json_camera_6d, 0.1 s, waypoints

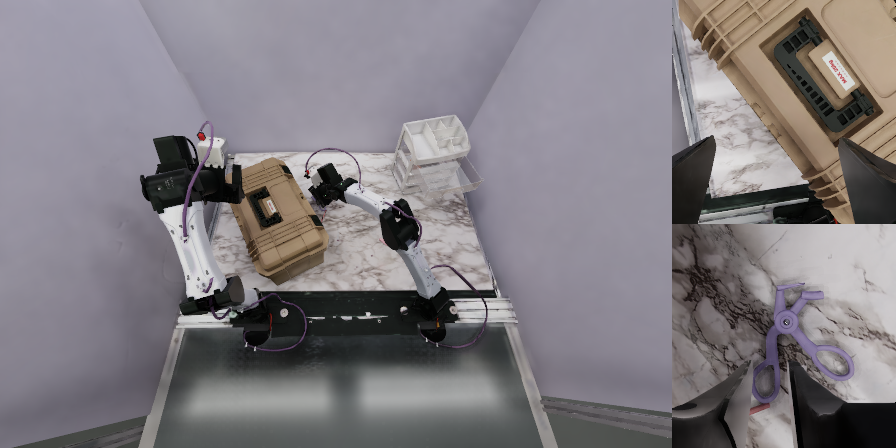R -71 -104 1105, -53 -1 85, 62 -68 38, 24. L -310 -94 719, 10 -26 96, 99 14 -7, 86. Camera 953, 1 -49 -87
{"right": {"position": [-0.071, -0.104, 1.105], "rotation": [-0.575, -0.729, -0.370, 0.622, -0.684, 0.382], "gripper": 0.024}, "left": {"position": [-0.310, -0.094, 0.719], "rotation": [0.115, -0.956, -0.269, 0.988, 0.137, -0.065], "gripper": 0.086}}

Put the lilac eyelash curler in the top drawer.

{"right": {"position": [-0.077, -0.096, 1.129], "rotation": [-0.592, -0.729, -0.345, 0.619, -0.684, 0.386], "gripper": 0.024}, "left": {"position": [-0.310, -0.093, 0.719], "rotation": [0.116, -0.957, -0.268, 0.988, 0.137, -0.063], "gripper": 0.087}}
